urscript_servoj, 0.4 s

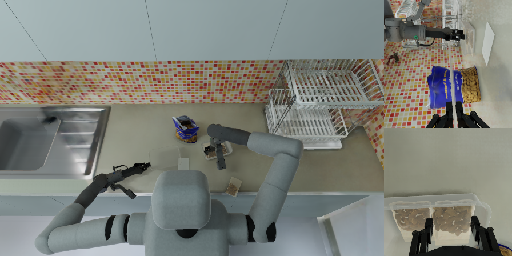R joints 103 30 -121 -92 -25 -39 47, 446 -120 41, 13 5 -99, -28 96 1, 54. L joints 17 70 17 -94 63 -45 47, 344 214 98, 38 -92 0, 0 0 -100, 5. Camera -120 -24 1184, 54 1 -84, 0 -100 -1
servoj([1.7994, 0.5237, -2.1127, -1.6002, -0.4327, -0.6729, 0.8133]) # right
rq_move(65) # right
servoj([0.3027, 1.2288, 0.3001, -1.6333, 1.0943, -0.7900, 0.8289]) # left
rq_move(238) # left

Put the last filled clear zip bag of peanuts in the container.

servoj([1.8460, 0.5464, -2.1113, -1.6422, -0.3729, -0.6772, 0.8596]) # right
rq_move(68) # right
rq_move(255) # left
